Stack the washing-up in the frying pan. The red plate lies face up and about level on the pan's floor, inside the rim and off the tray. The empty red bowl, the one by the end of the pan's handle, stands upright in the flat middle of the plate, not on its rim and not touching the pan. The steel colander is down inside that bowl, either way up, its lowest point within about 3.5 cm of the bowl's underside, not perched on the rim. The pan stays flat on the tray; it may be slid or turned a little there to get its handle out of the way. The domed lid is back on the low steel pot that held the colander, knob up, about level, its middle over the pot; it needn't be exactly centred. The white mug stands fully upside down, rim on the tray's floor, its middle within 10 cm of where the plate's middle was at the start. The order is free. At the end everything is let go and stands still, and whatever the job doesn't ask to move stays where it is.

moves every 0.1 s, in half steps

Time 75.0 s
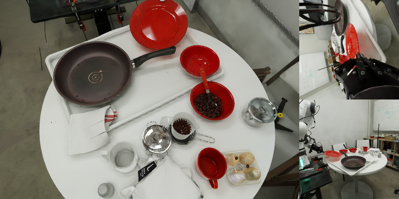C562 R513644450482551416512586550004e481501478

R384412395491518505496
R360442372495524505496
R351464365500526504496
R355476364502524502496
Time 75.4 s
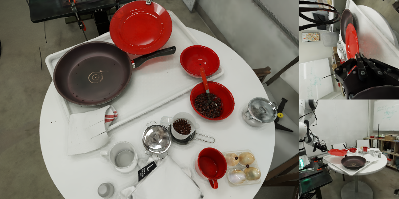C562 R494636430470546417516589543004e471494475

R361480366502522500496
R365482369502520500496
R368482373502520498496
R370482374502522498496
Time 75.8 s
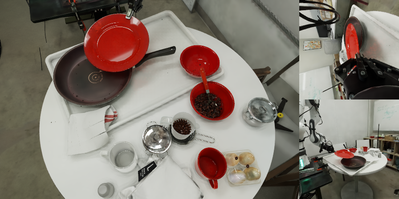C562 R474637409460546421520589541004e463492466

R383486381502520498496
R397490387502518498496
R431504401502510498496
R458520410
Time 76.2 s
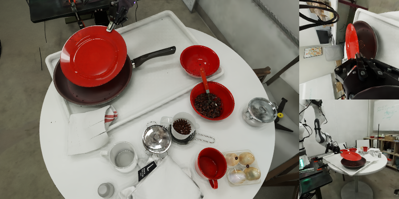C562 R459637394453546425525589539004e458492460

R485520442
R498518469
R505510489
R509500495
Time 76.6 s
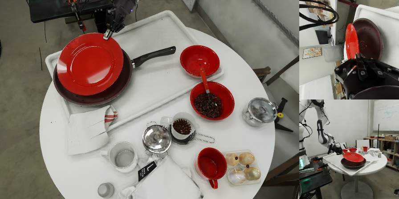C562 R456640387452547426525588539004e458495455

R506494497
R506492497
R506490497
R502490498
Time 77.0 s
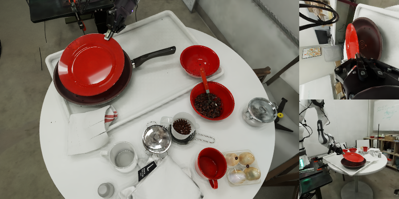C562 R457640387453547426526588540004e458495455

R500490498
R498492500
R498492500
R498494502
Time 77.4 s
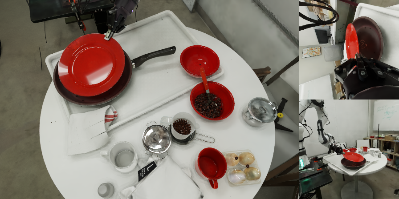C562 R457640386453547425525588540004e458495456

R498496504
R498498504
R497498506
R497500506
